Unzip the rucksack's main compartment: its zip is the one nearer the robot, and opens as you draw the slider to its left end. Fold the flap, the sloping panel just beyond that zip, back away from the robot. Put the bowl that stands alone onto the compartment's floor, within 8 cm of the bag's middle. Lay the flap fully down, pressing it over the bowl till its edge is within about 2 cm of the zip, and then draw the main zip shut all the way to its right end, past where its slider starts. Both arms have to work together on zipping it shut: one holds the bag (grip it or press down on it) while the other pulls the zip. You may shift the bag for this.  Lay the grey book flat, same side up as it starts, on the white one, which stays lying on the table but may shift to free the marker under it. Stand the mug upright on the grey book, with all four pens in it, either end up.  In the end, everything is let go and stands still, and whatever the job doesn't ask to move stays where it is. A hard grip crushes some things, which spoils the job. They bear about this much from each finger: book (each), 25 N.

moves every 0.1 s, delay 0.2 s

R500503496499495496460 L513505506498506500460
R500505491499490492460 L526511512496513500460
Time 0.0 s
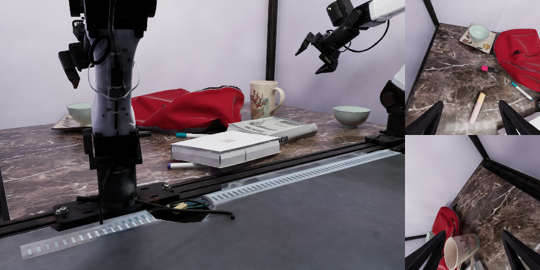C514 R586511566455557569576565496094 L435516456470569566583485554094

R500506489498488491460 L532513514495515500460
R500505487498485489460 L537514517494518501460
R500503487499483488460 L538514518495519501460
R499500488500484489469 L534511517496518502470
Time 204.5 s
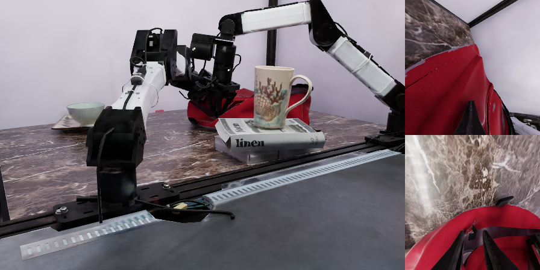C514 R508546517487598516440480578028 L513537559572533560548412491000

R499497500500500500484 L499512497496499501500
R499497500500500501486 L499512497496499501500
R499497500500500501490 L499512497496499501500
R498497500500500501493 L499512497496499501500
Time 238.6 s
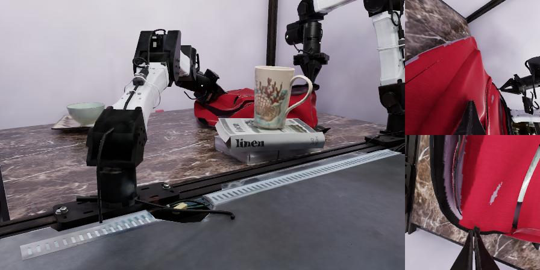C514 R587529548494597477421510560005 L517537557574533558547412491000

R503509517505500498500 L492512502497497502500
R503509516505500498500 L492513502497497502500
R503509516505500498500 L492513502497497502500
R503509516505500498500 L492513502497497502500
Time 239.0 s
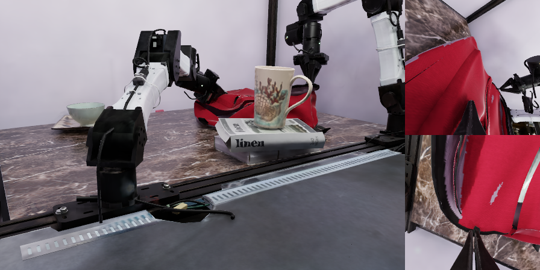C514 R587529549495597476420510559005 L517537557574533558547412491000

R503509516505501498500 L492512502497497502500
R503509516505501498500 L492513502497497502500
R502509516505501498500 L493513502497497501500
R503509516505501498500 L493513502497497502500
R503509516505501498500 L493513502497497502500
R503509516505501498500 L492513502497497502500
R503506515505501498504 L492512502497497502500
R503502513505501498500 L492513502497497502500
R503500513505501498500 L493513502497497502500
R504498513505501498500 L493513502497497502500
R504498515505501498500 L492513502497497502500
R505499517505501498500 L492513502497497501500
R505499515505501498500 L492513502497497501500
R505499513505502498500 L493513502497497501500
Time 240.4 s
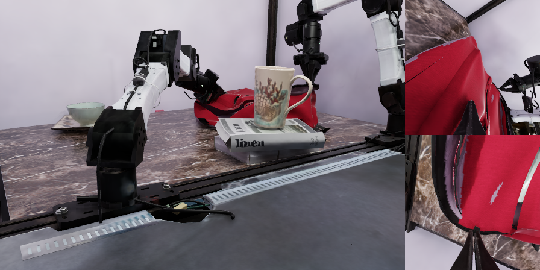C514 R587529550495597476420510559005 L517537557574533558547412491000

R505499512505502498500 L493513501497497502500
R505499512505502498500 L493513501497497502500
R505499512505502498500 L493513502497497502500
R505499512504502498500 L492513502497497502500
R505499511504502498500 L492513502497497501500
R504499510504502498500 L492513502497497501500
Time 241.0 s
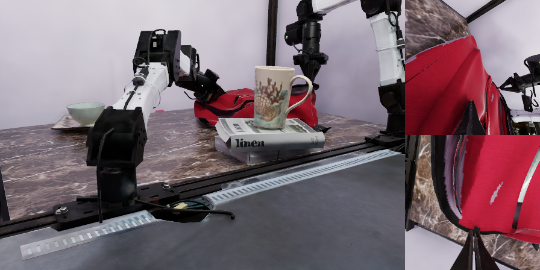C514 R587529551495597477419509558005 L518537557574533558547412491000

R504499507503502498500 L492513501497497501500
R504499505503502498500 L493513501497497502500
R503499503502502498500 L492513501497497502500
R503499501 L492513501496497502500
